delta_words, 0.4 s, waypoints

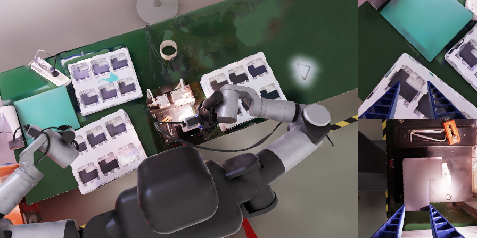R 84 1033 143, -34 93 -13, -35 1 94, 38. L -485 969 72, -43 88 20, 43 0 90, 44. Camera 1176, 0 99 15, 100 0 0

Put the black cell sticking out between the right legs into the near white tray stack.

R left 143 down 3 near 70 ccw 4 tipleft 1 close 12 L right 0 tipaway 0 close 1
